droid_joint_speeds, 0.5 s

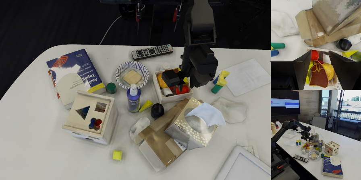R joints 8 147 108 -32 -2 -13, 541 80 112, 32 7 -95, 35 -94 5, 43. Camera 848 -110 693, -45 0 -89, -1 100 0

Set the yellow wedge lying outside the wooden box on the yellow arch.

[-0.08, 0.03, 0.03, 0.02, 0.08, -0.96, 0.49]
